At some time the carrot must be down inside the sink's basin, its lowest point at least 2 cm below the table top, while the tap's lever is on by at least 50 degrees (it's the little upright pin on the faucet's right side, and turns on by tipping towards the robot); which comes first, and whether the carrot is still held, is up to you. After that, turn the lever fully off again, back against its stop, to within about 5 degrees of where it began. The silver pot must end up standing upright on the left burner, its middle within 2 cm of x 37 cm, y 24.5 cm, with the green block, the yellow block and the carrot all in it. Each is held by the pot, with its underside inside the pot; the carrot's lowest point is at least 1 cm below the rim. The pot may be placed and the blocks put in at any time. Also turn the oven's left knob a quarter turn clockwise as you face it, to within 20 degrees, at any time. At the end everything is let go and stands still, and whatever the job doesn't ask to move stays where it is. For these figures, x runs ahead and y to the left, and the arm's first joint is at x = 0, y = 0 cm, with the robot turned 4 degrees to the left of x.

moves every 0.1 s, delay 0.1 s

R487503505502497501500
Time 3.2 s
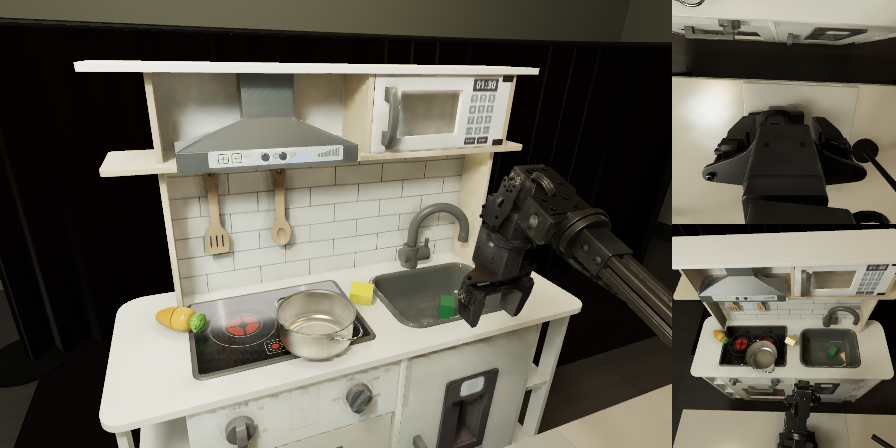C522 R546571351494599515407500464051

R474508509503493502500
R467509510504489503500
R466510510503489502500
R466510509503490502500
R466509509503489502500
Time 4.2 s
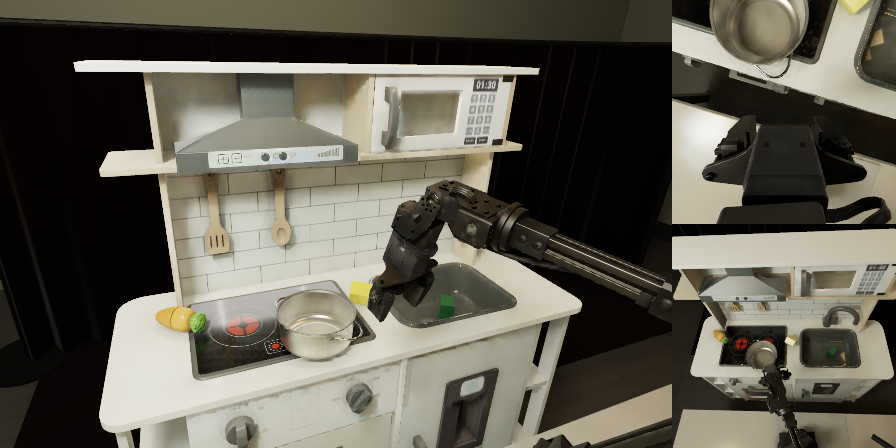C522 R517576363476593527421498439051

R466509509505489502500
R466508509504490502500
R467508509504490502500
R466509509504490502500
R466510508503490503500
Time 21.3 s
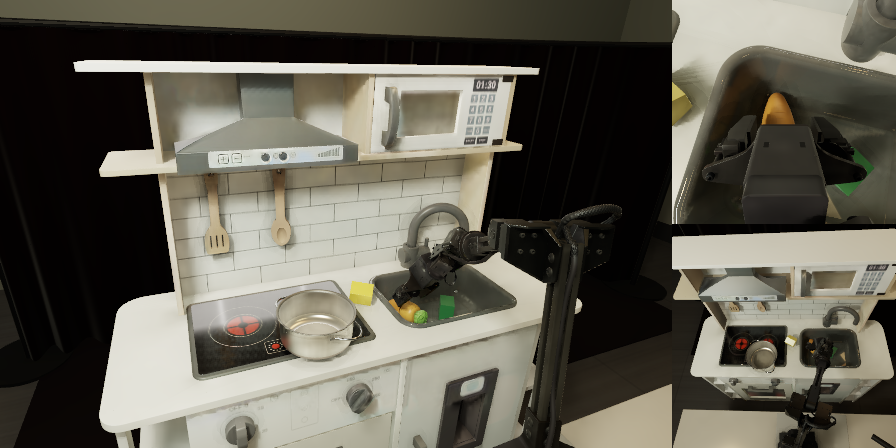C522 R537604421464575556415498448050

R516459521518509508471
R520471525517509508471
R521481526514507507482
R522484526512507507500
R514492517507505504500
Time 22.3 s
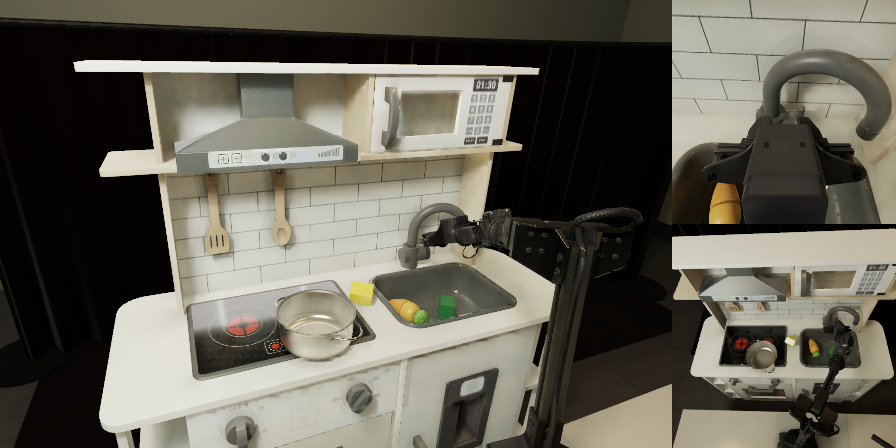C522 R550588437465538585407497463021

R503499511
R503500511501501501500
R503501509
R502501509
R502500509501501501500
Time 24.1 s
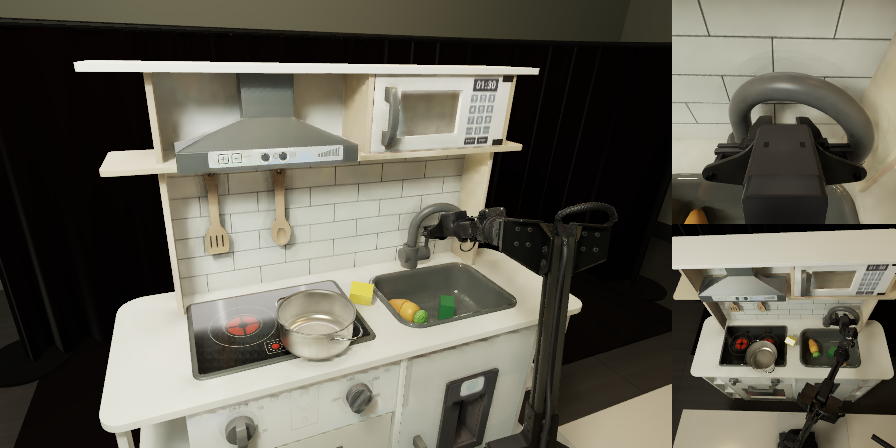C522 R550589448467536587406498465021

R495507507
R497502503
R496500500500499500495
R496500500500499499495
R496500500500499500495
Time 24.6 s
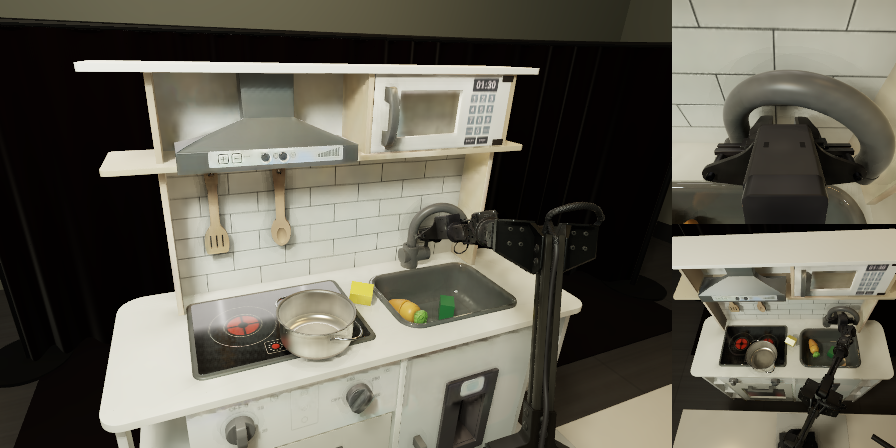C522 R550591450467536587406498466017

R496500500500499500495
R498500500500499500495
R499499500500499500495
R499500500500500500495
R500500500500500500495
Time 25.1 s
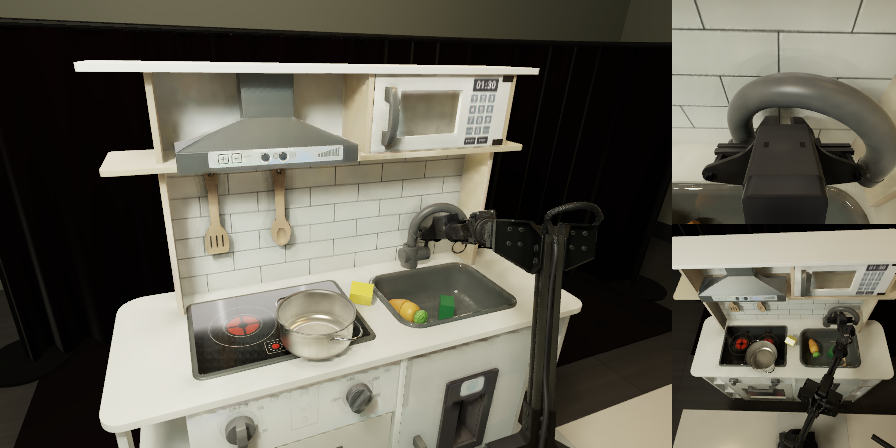C522 R549591450466536587406497465008

R500500500500500500495
R500501500500500500495
R501500500500500500495
R504499494500500500508
R508500487
R508501486
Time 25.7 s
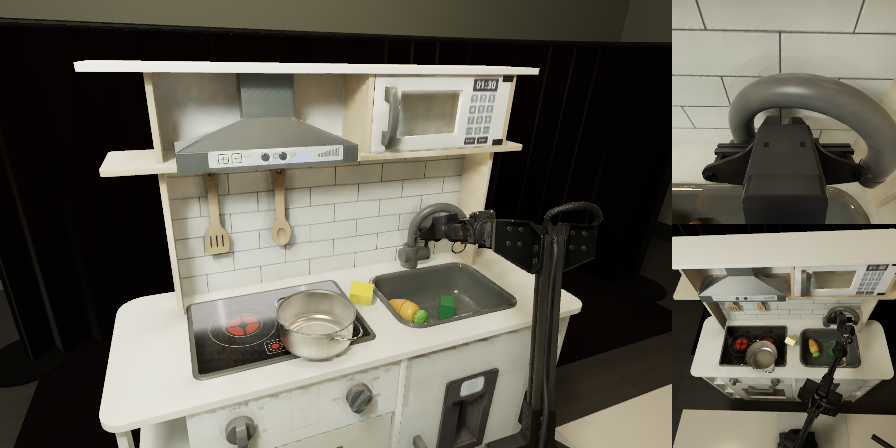C522 R549591450466535587406497465008

R508506486
R507507488
R506509488
R506512489
R506513490
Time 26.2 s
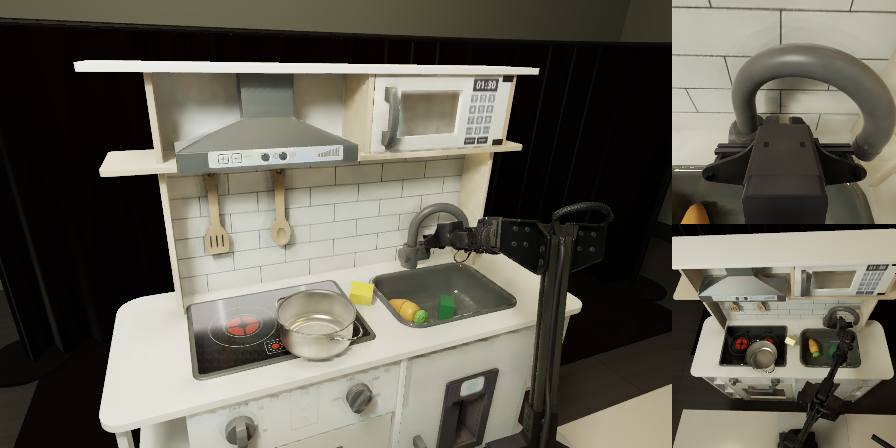C522 R551594445466535588406498465008

R505510492
R504512493
R504513495
R504514494
R504515494
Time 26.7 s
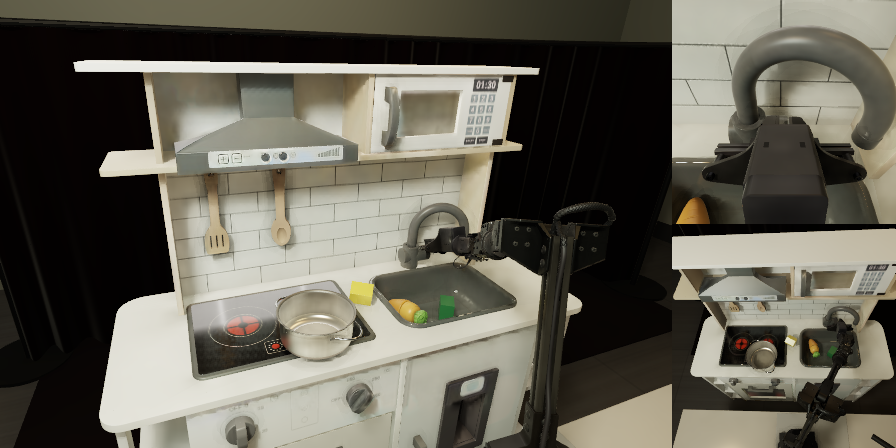C522 R551595444466533588406498465008

R504515494497501500500
R504514494496500500500
R504512494497500500500
R504512494497500500500
R504511494497501500500
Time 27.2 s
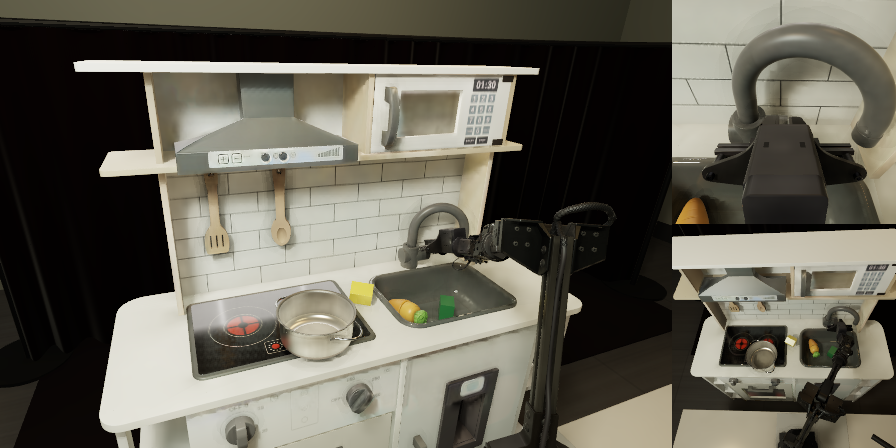C522 R551595444466532588406497465008

R504511495497501500500
R504512495496500499500
R502508497
R502506497
R502503498
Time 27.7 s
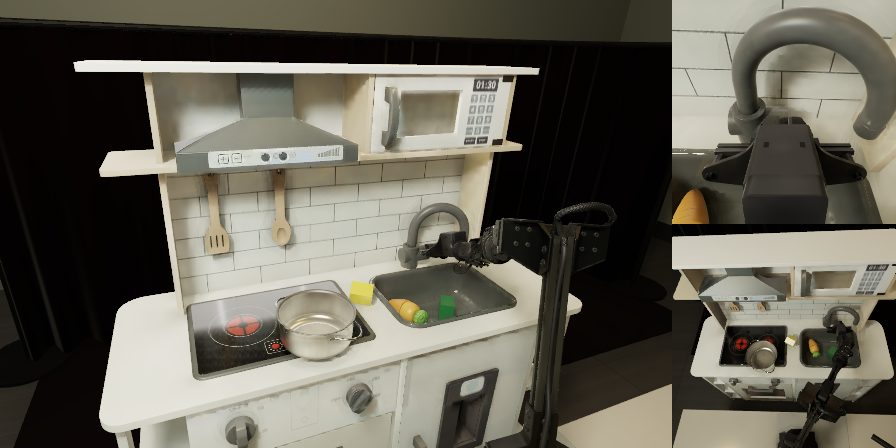C522 R551597443466534588407498464008

R502503499
R503492499500501500500
R504481500502502499500
R501478501
R498478502
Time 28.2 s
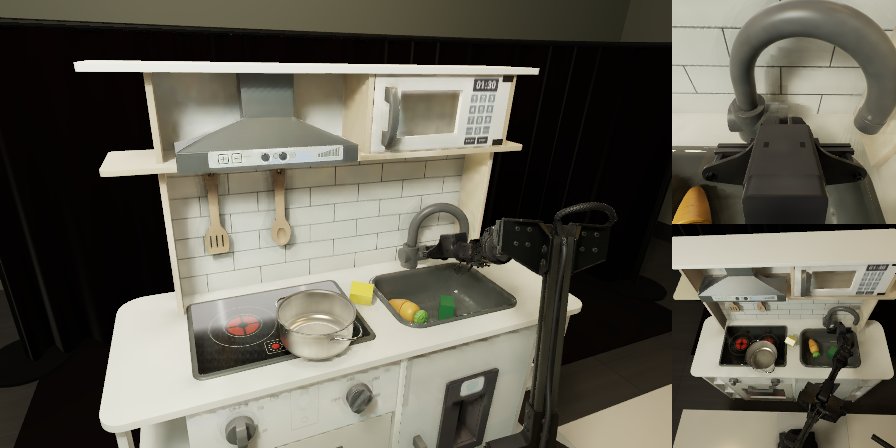C522 R551598443466537587406496465008

R496479506502499499500
R493481509502498499500
R492479513503499500500
R491478516504499500500
R491478518506499500500
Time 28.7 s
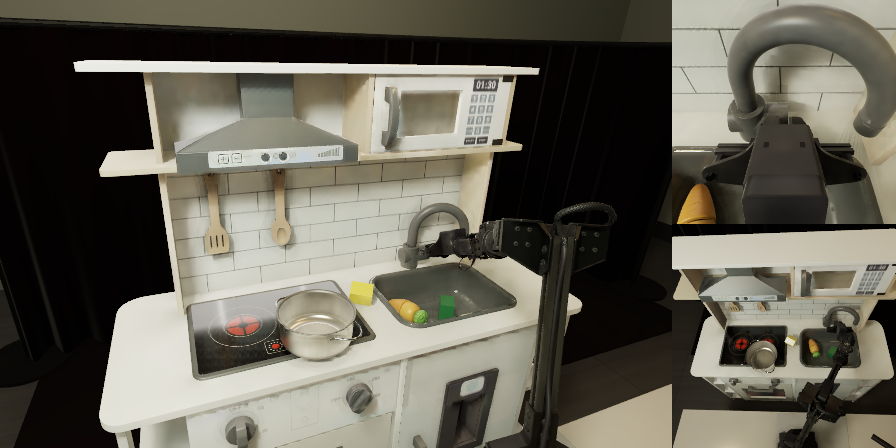C522 R551597443466542584406495465008

R492476519507500500500
R493484516505500500500
R494488511504500499500
R495491510503500499500
R494491512
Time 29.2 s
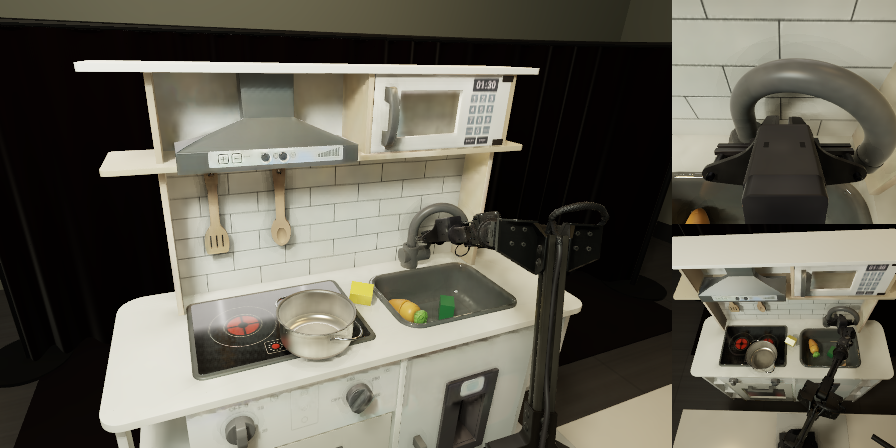C522 R550592448466538586407496464008

R493492513
R493494512
R495493508
R495493506
R497493505
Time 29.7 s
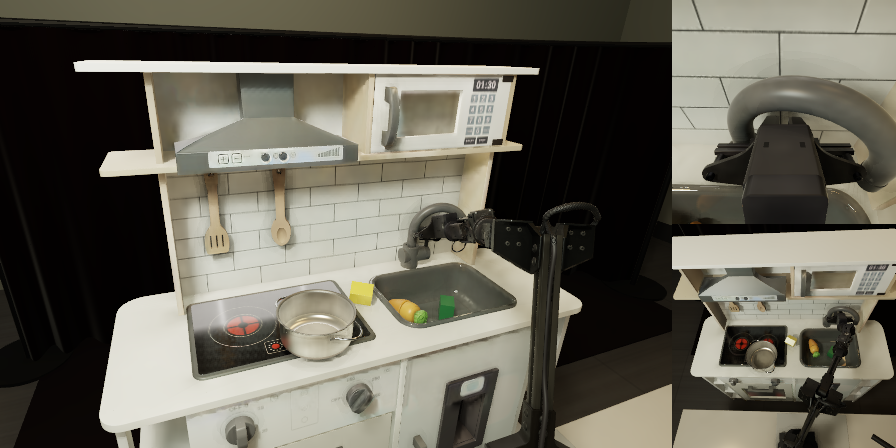C522 R548591451466537586407497464008

R497493504
R496493504
R496494505
R497494504
R498495503
R498495504502500500514
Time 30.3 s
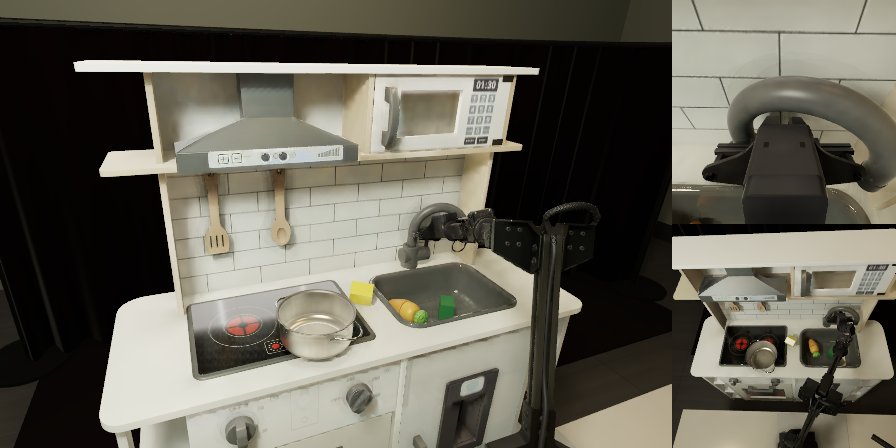C522 R548591451466537586407497464008

R498494503502500500510
R498495502501500501506
R498493501
R498495500
R499496500
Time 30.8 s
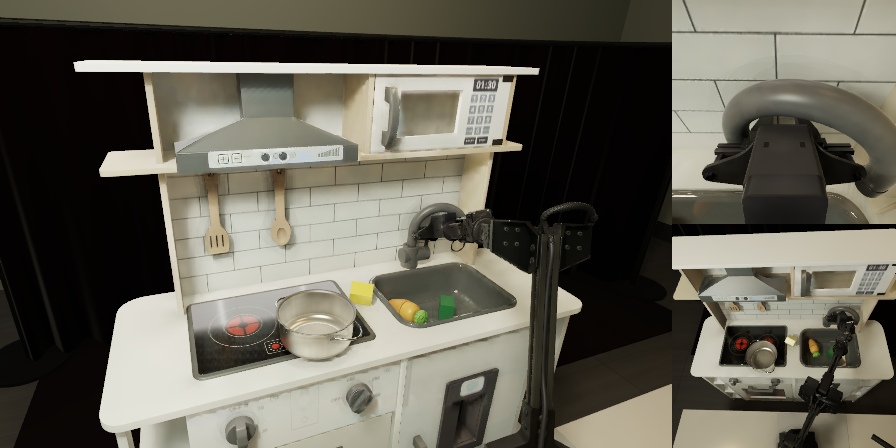C522 R549591452467537587406497465018

R504494491
R510489481
R511488478
R510487478
R507503478495505500500
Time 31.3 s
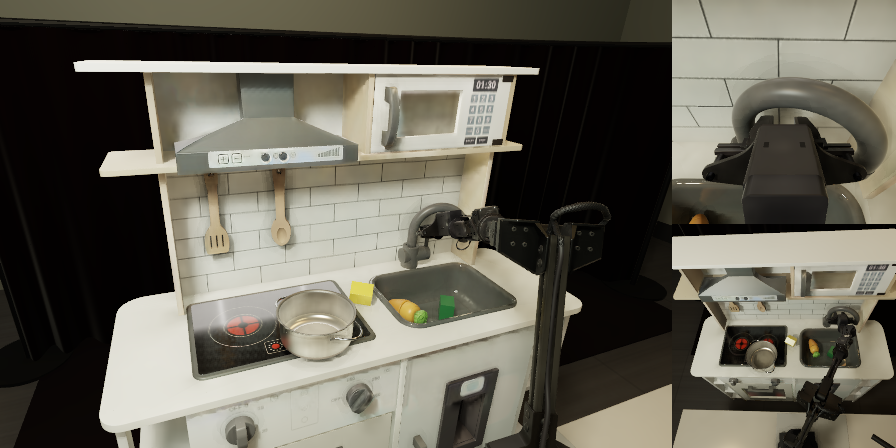C522 R551588446468537587406498466018

R502518476489510499500
R502526476485512499500
R501524476486511499500
R500513485492506499500
R500512487493506499532
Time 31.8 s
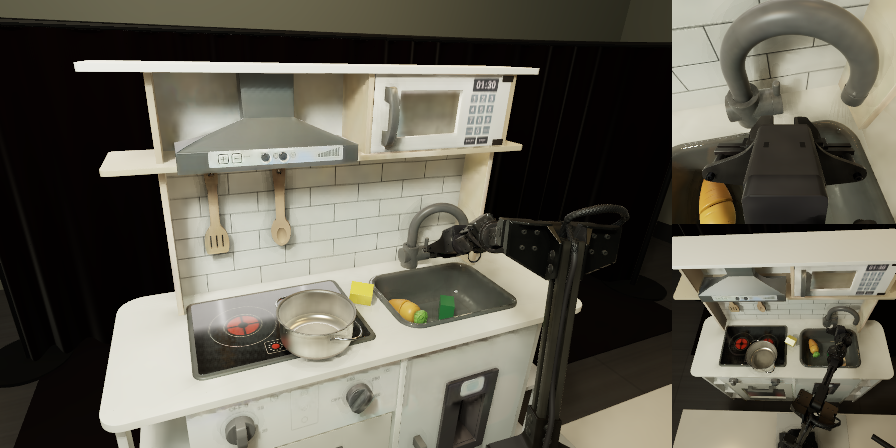C522 R553597436483554582402493484018

R502514485491508499532
R501516484491506499520
R500509490495503499500
R500508491495503499500
R500508491494504500500
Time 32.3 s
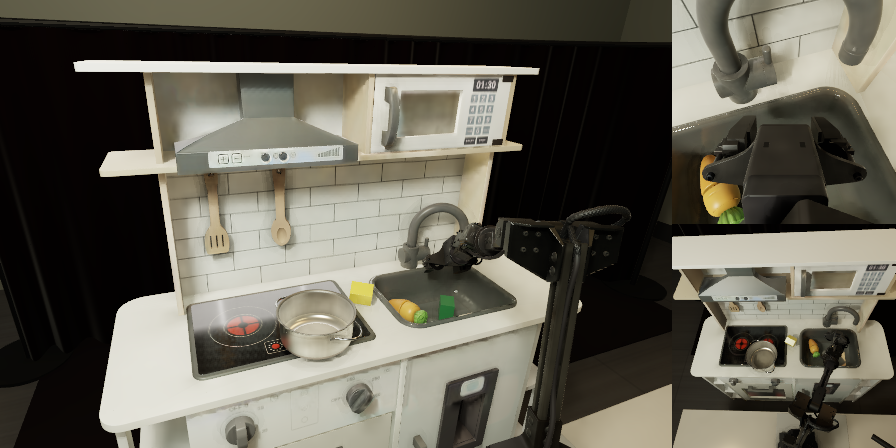C522 R554602431493563577400493497050

R500508491494503500500
R500509491495502499500
R500508491495503499500
R500509491494503500500
R500508491494502500500
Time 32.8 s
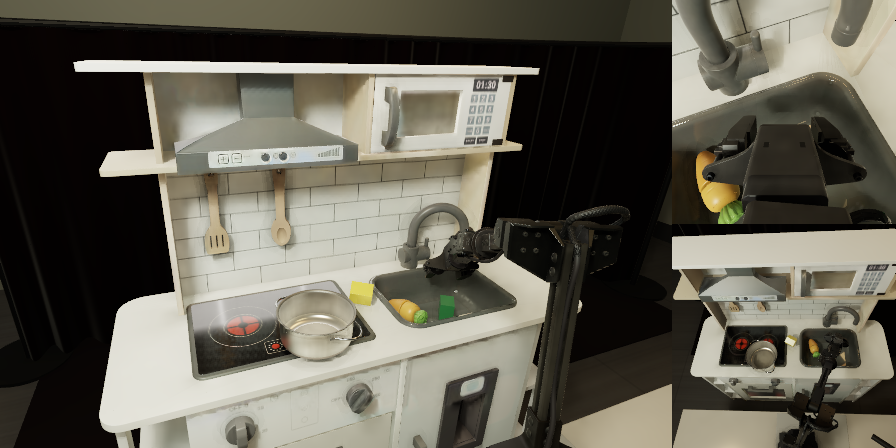C522 R555604429498567574400494503050

R500506493495501500500
R499505494497500500500
R499504495
R500503496
R500502497
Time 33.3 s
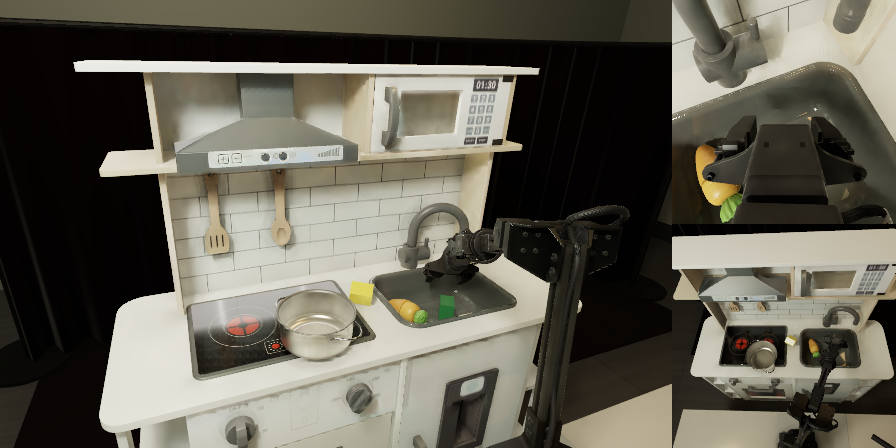C522 R555605428499569572400494504050

R500502497
R500502497
R500501498
hold
hold
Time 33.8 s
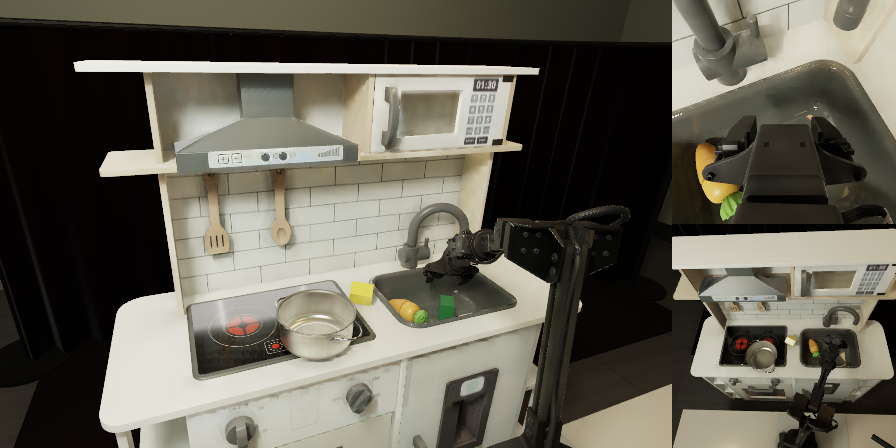C522 R555605427499570571400494504050

hold
R502509496493506499500
R504516492486510498500
R501510496491505498500
R500509498494504499500
R502510497493506499500
R501509497493505498500
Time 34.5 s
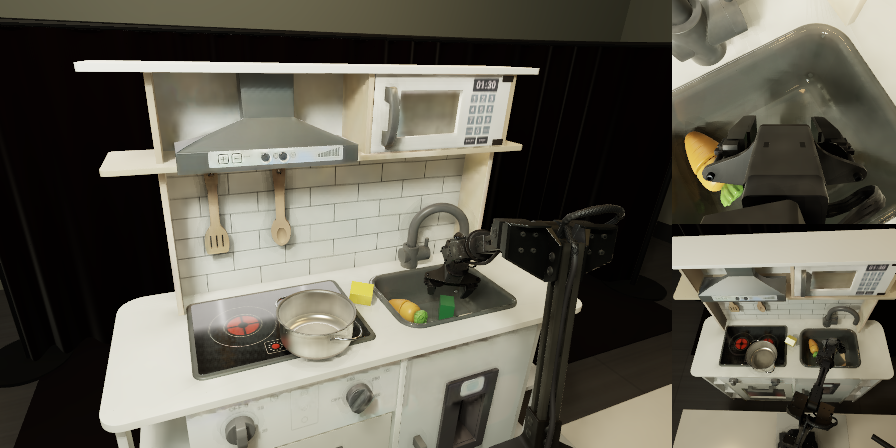C522 R556610422508582557402497519050

R501507499497503499500
R500506500
R501506500
R502507499499500500500
R502509498
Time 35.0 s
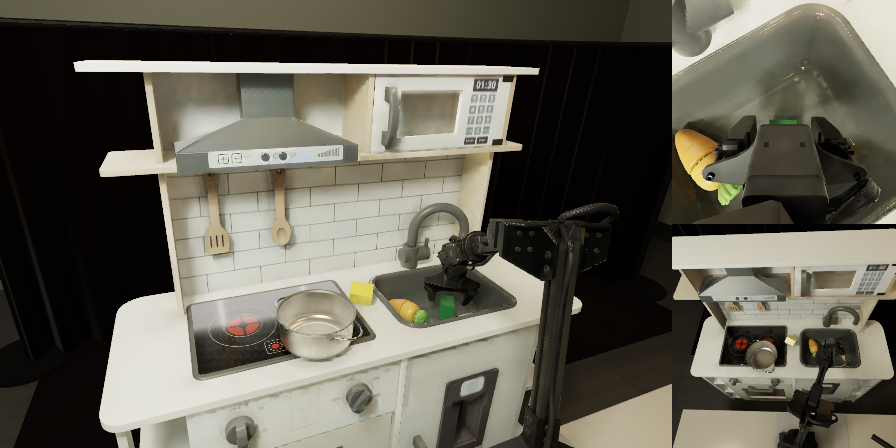C522 R556612420511584554402498522050

R501509498
R501506499500501500460
R501504501500501499460
R501503502500500499463
R501502502500500500475
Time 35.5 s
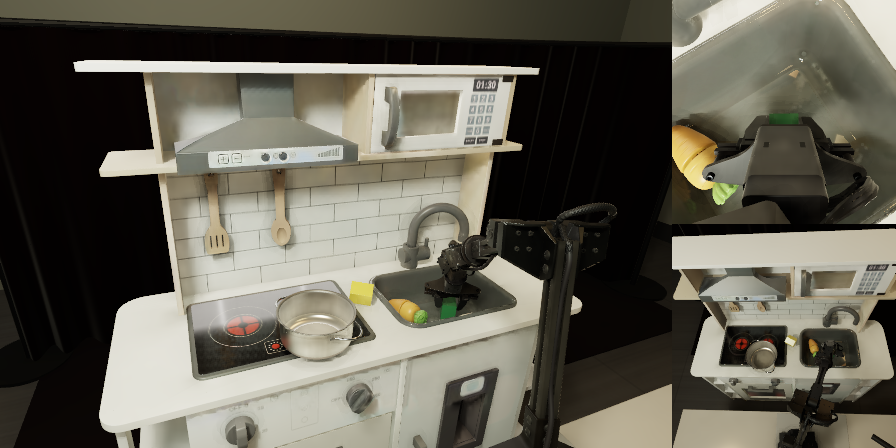C522 R556614419512584553403499523026

R500502502500499500475
R501502501500499500475
R501502501
R500502501
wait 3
R491481490
R480460480
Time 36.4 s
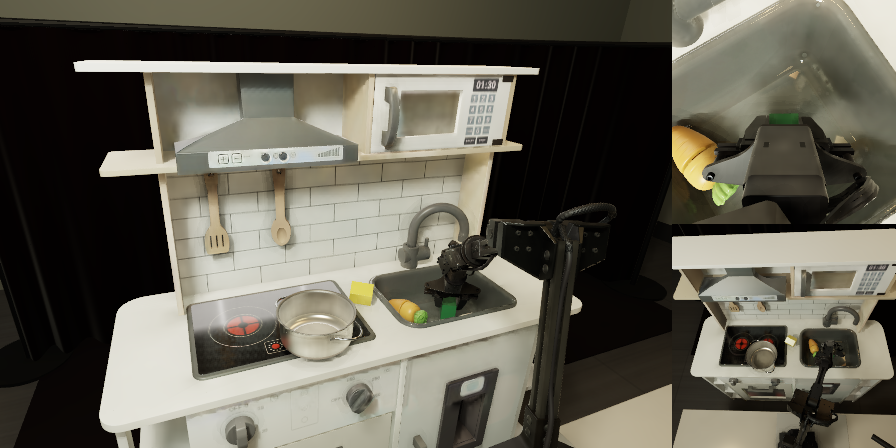C522 R556614419512584553403499523026

R474447475501500500490
R470436478506500501490
R470439476505500501490
R471442473504499500490
R471452476505497500490
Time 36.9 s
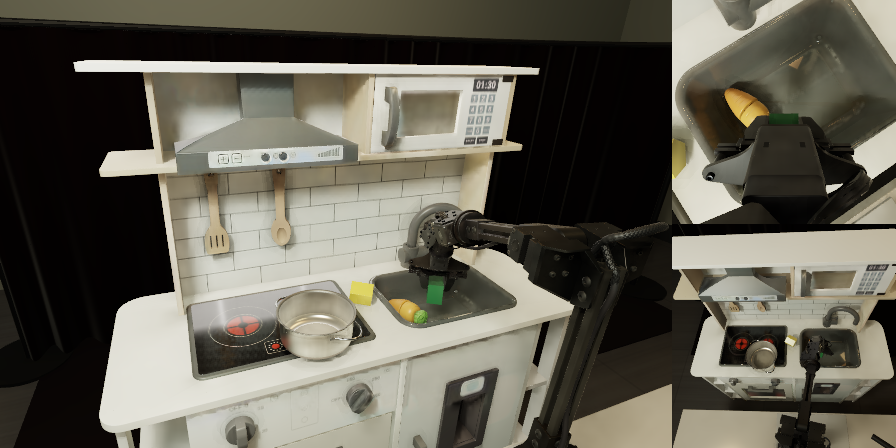C522 R542592406512586550403500524026

R471464479505496500490
R482479487503497500490
R483487486502495500490
R479492481501494500490
R472492477501493500490
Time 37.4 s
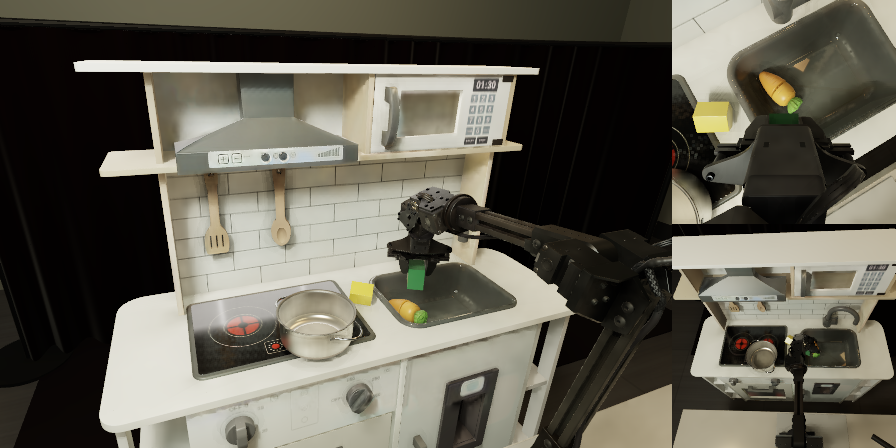C522 R531584399507584553401499516026

R470494477501492500490
R471495478501492500490
R472495477501492500490
R471494479502492500490
R469495480502492500490
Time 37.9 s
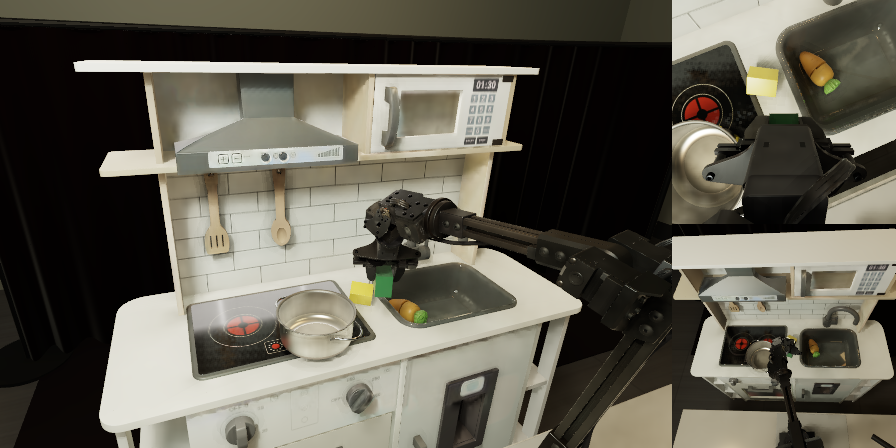C522 R516583390500584554400498503026

R469495480501492500490
R470495479501492500490
R471494479502492500490
R470495480501492500490
R471502481501493500490
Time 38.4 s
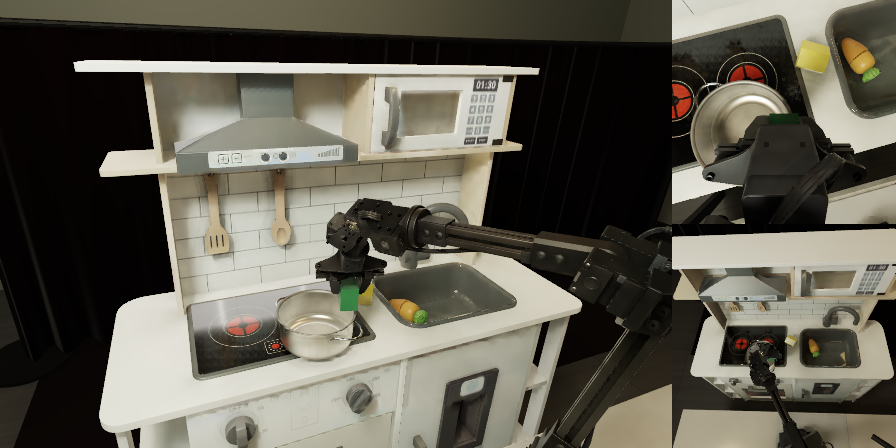C522 R504583381494584553400498491026

R475509483501493500490
R484507488501495500490
R493509494
R498513498
R500515498
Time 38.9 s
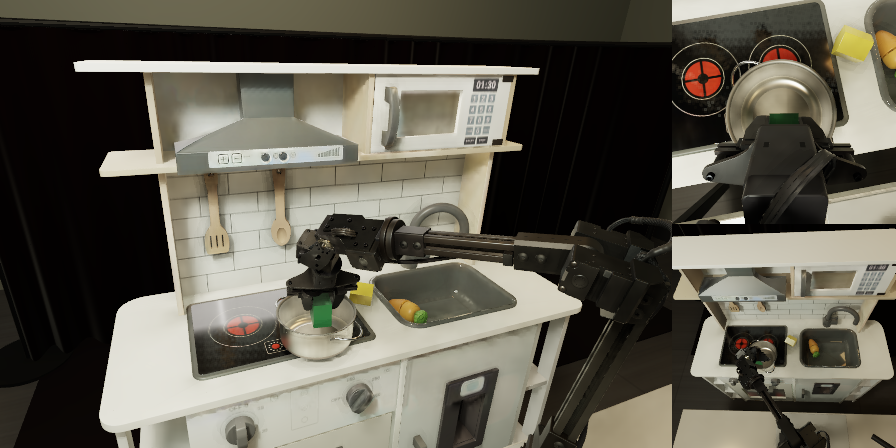C522 R495588376490584553401499484026

R501511498
R500506498
R501505499
R501505500
R502506499
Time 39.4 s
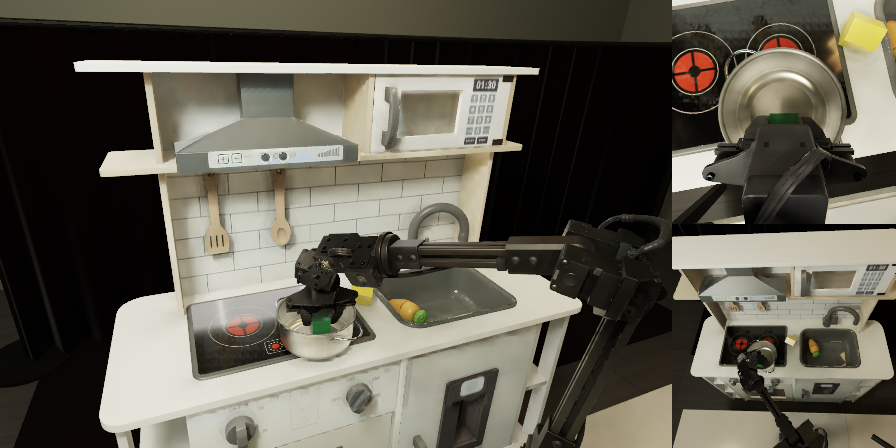C522 R495593376491585553401499484026

R501505500
R501505500
R501503500
R501500500501500501514
R501498500501500501510
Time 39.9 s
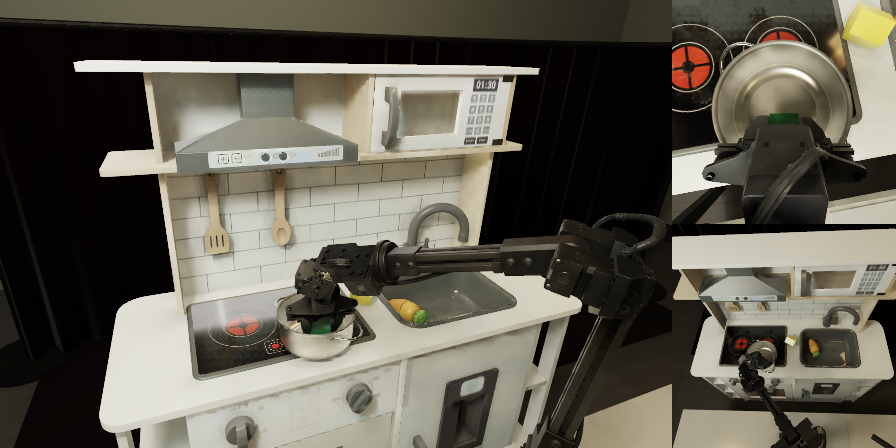C522 R495596376490585552401499484026

R501497500501500500508
R501497500
R502497500
R501498500
hold
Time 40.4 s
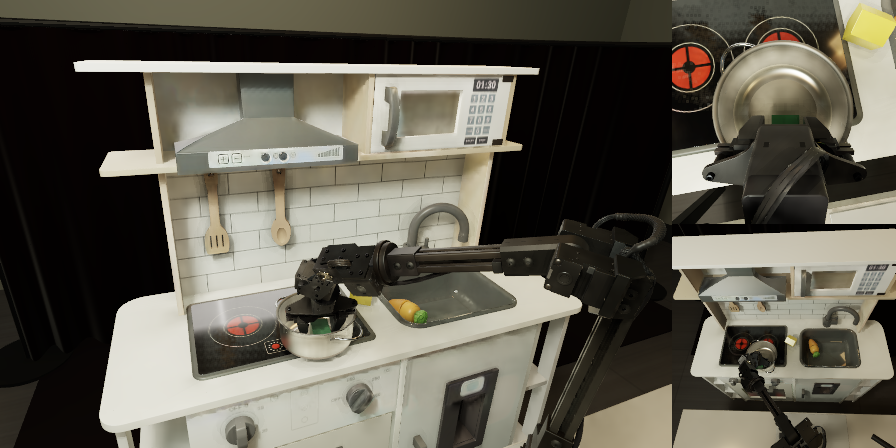C522 R495596376490584553401499483035

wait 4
R504479505495506500500
R507458511490511500500
R508463520488512502516
R513482528488513503516
R516495531488512501509
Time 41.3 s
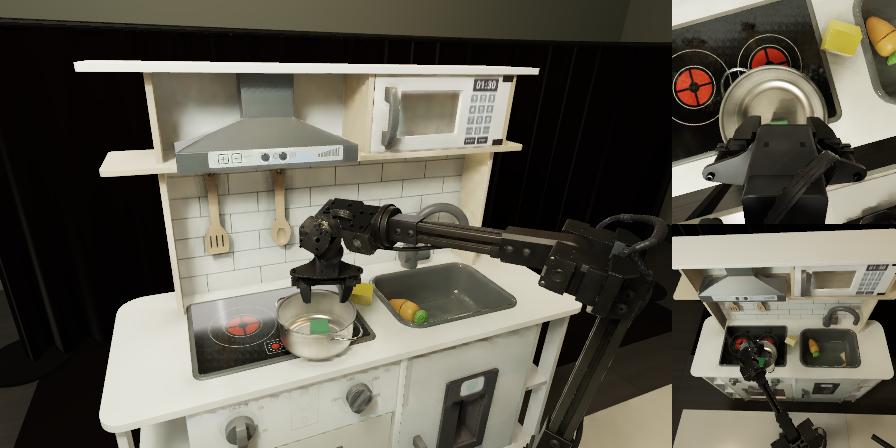C522 R498584381497591542400497498049

R516500533489511500500
R516502533489510500500
R516504532489510501500
R514508529491508501500
R512510525494506501500
